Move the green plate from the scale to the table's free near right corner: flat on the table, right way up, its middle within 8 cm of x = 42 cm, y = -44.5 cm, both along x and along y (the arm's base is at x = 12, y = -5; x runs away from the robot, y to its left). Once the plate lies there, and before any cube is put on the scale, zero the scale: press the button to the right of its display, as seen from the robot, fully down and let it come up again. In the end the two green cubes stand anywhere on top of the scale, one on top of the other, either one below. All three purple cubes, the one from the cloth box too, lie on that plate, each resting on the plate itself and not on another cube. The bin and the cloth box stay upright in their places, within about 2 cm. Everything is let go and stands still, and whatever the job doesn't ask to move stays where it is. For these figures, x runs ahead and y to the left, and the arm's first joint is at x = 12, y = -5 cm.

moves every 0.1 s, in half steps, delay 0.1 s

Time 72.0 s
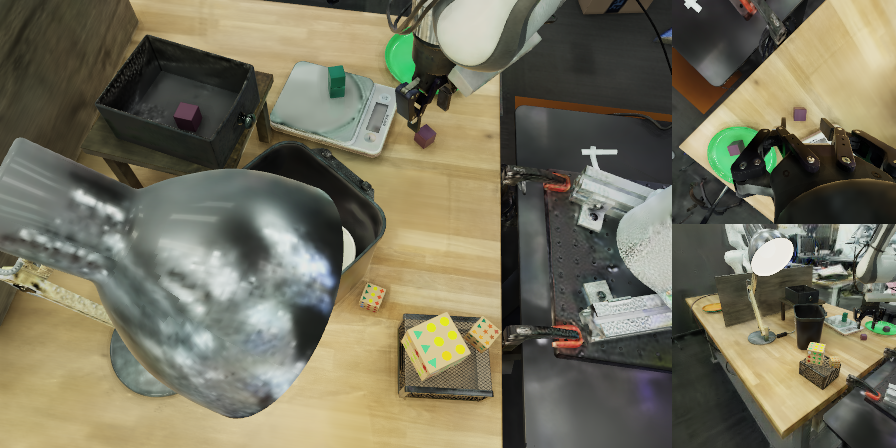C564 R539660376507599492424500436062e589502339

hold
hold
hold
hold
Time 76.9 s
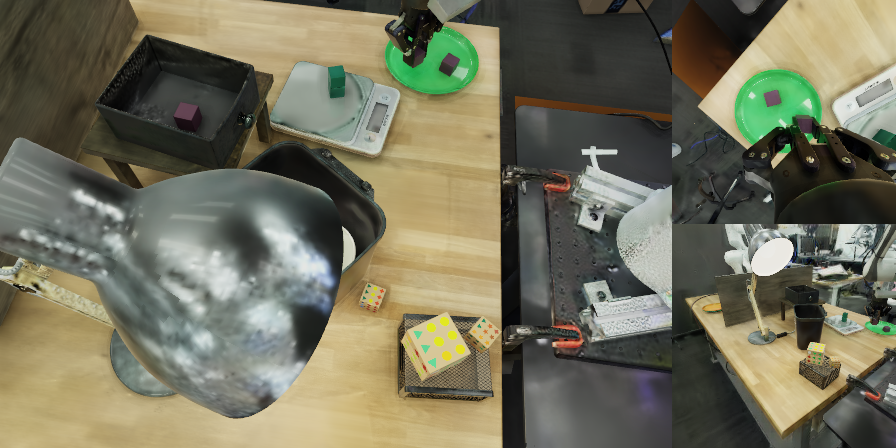C564 R537665415506600493421500438025e582513357

R509516515497494498490
R509518515
R509520515
R508516514
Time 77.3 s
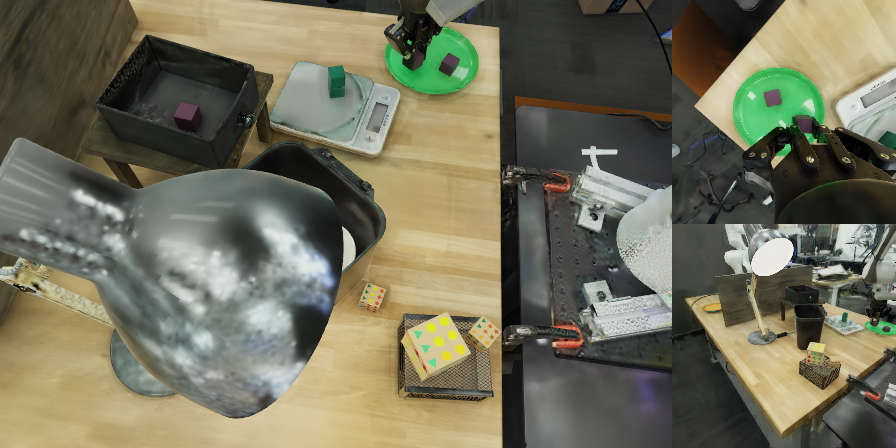C564 R538667415507599492422500438025e581515358

R506512513
R503506514
R501502513
R501500513
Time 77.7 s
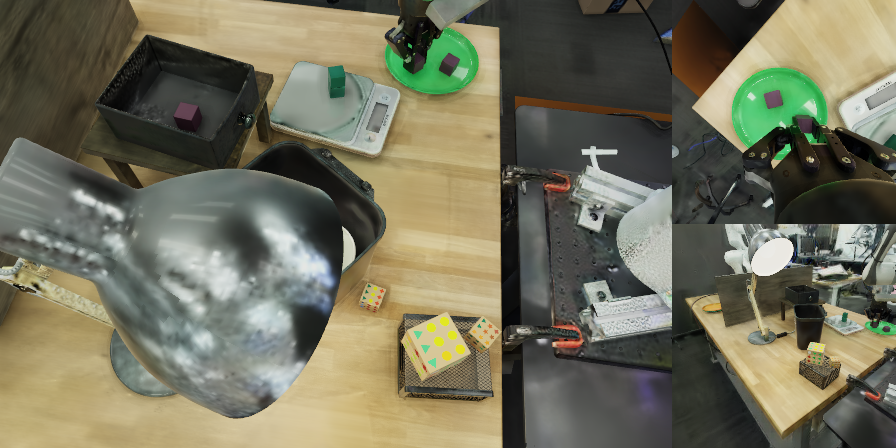C564 R538669415507599491422500438025e580516359

R501500513
R502500511
R502502508
R502502504
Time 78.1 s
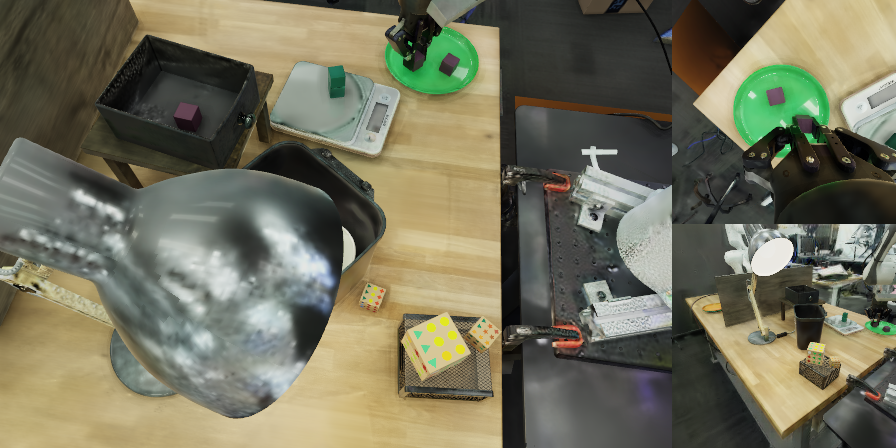C564 R538669417507599492423500436025e580516359

hold
hold
hold
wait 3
R501498498500502500525
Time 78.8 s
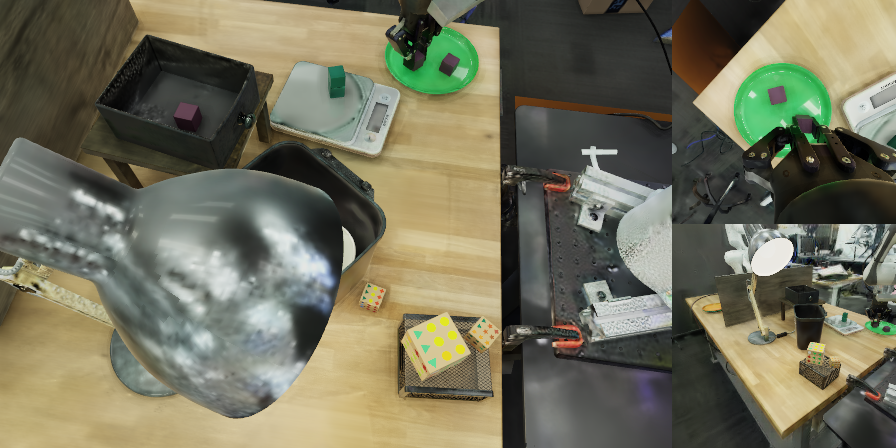C564 R539669417507599492423500436025e580517360

R501498498500502500525
R498476499501504498525
R496452502501508498516
R477418488503520495508
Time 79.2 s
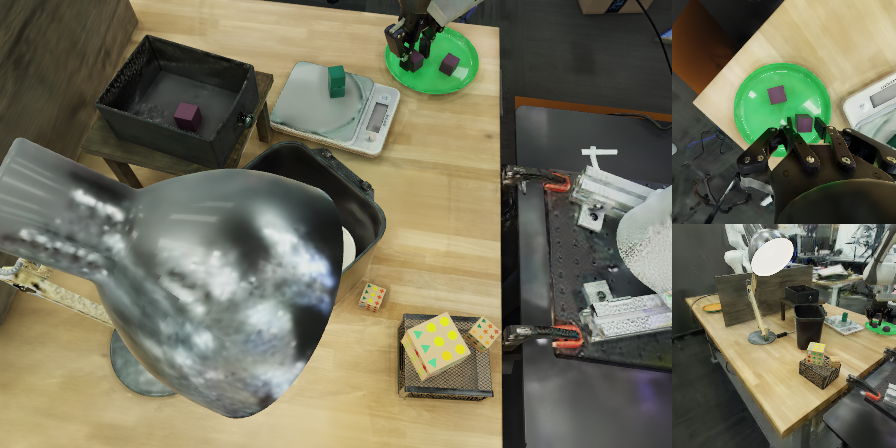C564 R538669417507599492423500436047e580516359

R460388470504530493500
R441370451505532492500
R431362437505530492500
R430366432505526492500
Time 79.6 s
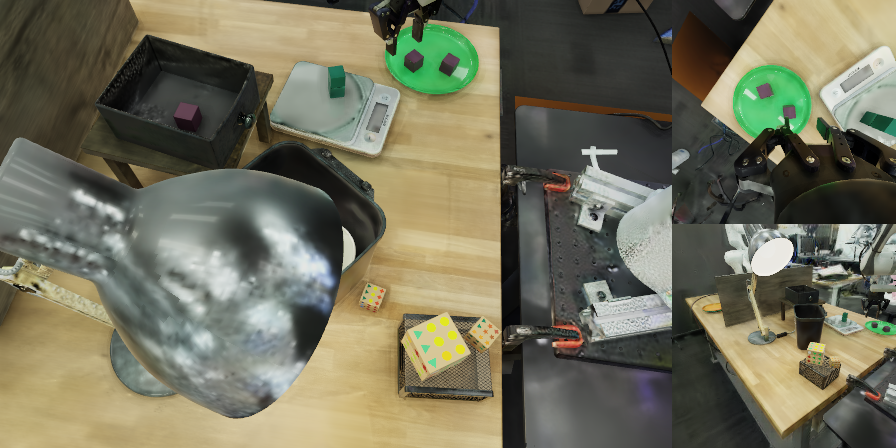C564 R530656415506599492416501446051e582511353

R434372432505524492500
R438380434506526490500
R437386436506526490500
R432394435508528488500
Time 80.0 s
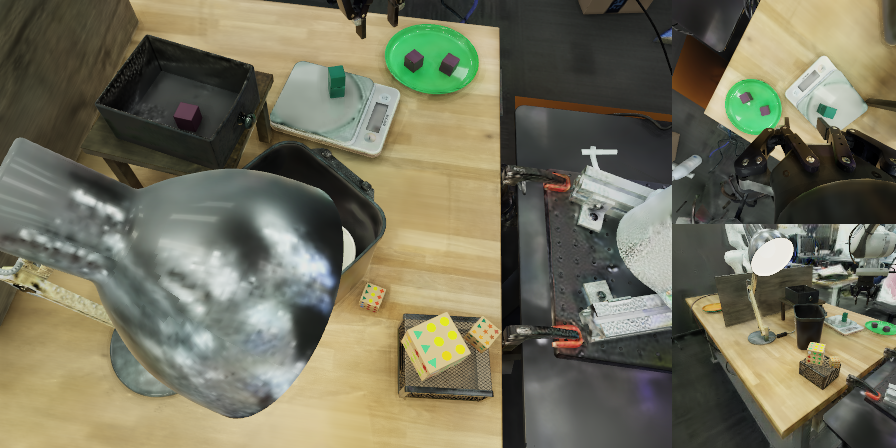C564 R516638404506599492410503457051e585505343

R428398435508530488500
R431414441508528488510
R436428447508526488510
R442440453506524490507
